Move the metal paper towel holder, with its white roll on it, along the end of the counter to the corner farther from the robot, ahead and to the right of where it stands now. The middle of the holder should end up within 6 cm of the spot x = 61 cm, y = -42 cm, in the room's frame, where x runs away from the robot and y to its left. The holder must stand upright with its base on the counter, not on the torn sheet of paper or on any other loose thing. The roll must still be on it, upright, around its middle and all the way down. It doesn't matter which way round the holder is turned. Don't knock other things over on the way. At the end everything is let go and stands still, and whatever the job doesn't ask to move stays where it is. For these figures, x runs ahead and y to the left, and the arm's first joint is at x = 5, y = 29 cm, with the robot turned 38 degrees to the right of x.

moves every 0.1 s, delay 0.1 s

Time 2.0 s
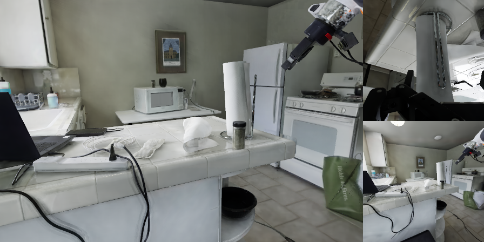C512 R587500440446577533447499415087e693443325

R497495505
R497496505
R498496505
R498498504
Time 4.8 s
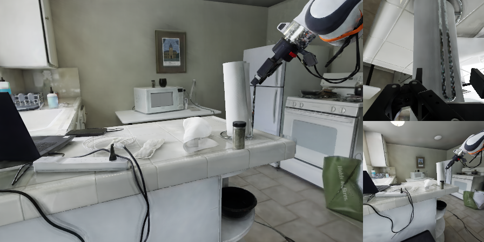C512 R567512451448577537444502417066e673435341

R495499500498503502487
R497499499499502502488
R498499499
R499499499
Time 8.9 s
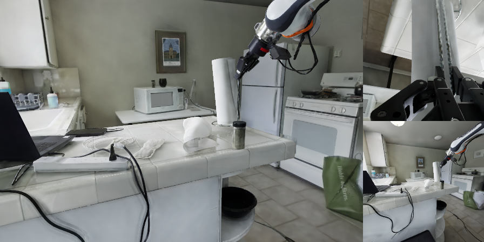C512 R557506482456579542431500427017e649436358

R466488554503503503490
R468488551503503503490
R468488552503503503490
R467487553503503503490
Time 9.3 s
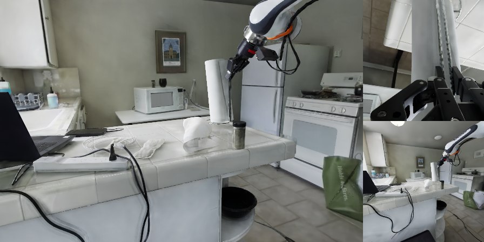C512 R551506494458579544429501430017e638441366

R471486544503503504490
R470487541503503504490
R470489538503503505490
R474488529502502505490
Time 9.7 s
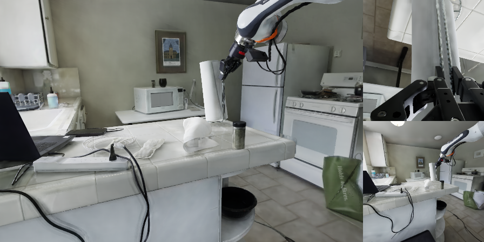C512 R545507505460580545427502432017e630446373

R477490525503501505490
R479492521502501504490
R482495516502500505490
R484496512502500505490
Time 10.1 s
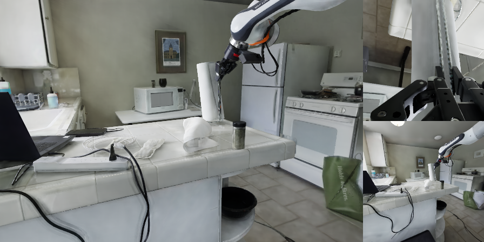C512 R542509510461580546425502433017e626450377

R485498509503500505490
R486498507503499505490
R486496506503499505490
R487499505503499505490
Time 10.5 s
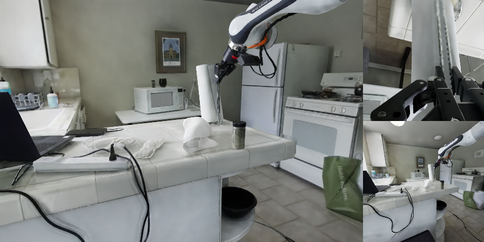C512 R542511511461580546425501434017e624452378

R488501505503499504490
R488503505503499504490
R489506505503499504490
R489508504503499504490
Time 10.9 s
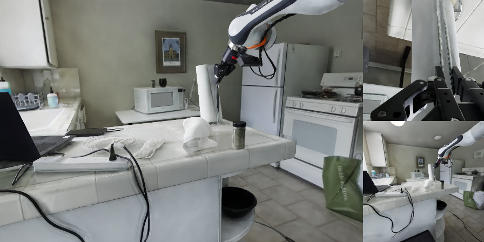C512 R541511512460579546425501434017e624452379

R490508503502498503490
R490507503502498503490
R491506502502498503490
R491505502502498503490
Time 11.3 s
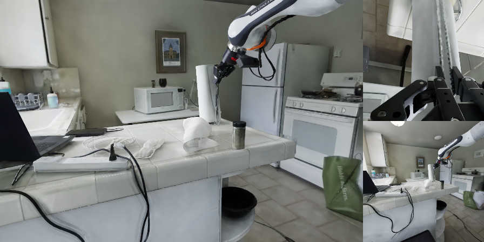C512 R541512512460579547424501434017e624452379

R491505502502498503490
R491505502502498503490
R492504502502498502490
R493504501
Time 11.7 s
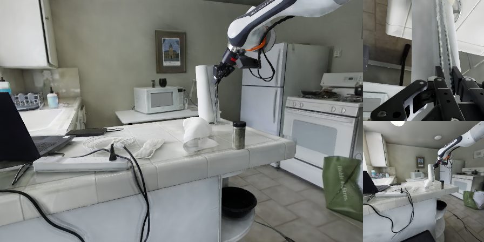C512 R540512512459578547425500434017e624453379

R495504501
R498502500500499500540
R500500500500500500540
R504499496500500500540
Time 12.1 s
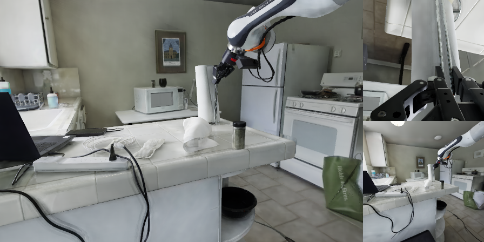C512 R540512513458577548425500434022e624453379

R507496492500500500540
R514489484500500500540
R520483477501500500536
R527475467500500500524
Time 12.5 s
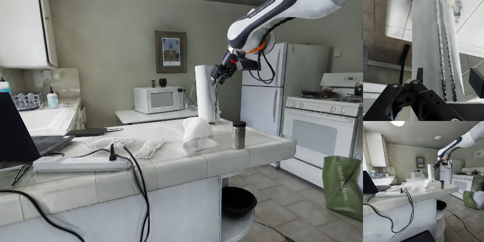C512 R541514512459578547425500434070e624452379

R533469459500500500512
R532471461
R535468458
R538467456
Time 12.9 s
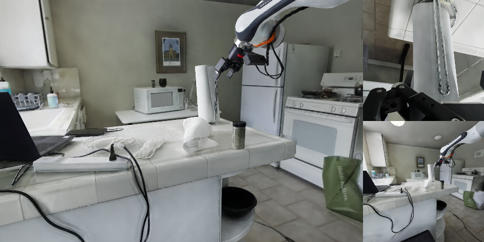C512 R546508505458577547425500434087e630446373

R535469459
R532471462
R524480471
R517489479
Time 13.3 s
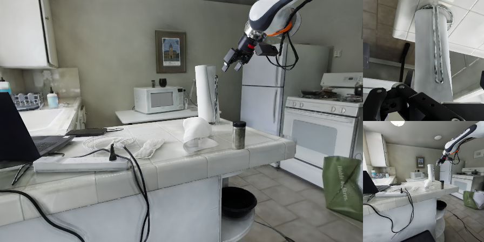C512 R553499497458577548425501433087e639440365

R512495486
R509498490
R508497492
R508496493
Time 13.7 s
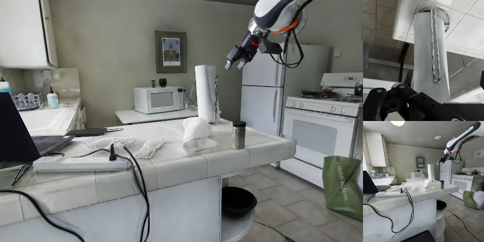C512 R555499495458577547426500433087e642439363

R507495493
R506495493
R504497495
R502498497
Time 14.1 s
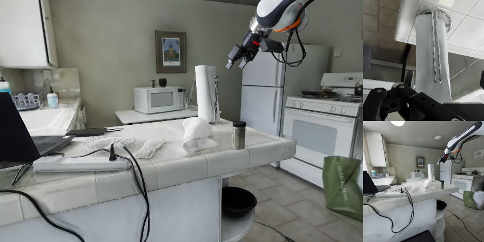C512 R557498493459578548424500434087e644438362

hold
hold
R498502502
R499501502
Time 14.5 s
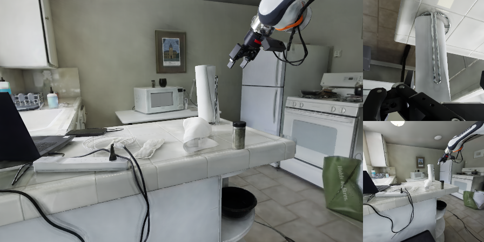C512 R557497492459578547425500434087e645438361

R499501503
R499501503
R499500503
R499500503
R499500503
R499500503
R499500503
R499500503
R499500503
R499500503
R499500503
R499500503
R499500503
R499500502
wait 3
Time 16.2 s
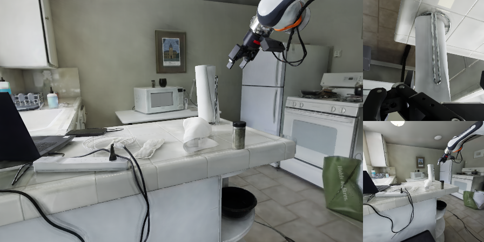C512 R557498493459578547425500434087e644438362

hold
hold
hold
hold
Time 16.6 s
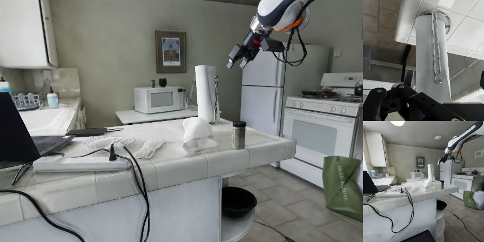C512 R557497493459578548424500434087e644438362

done
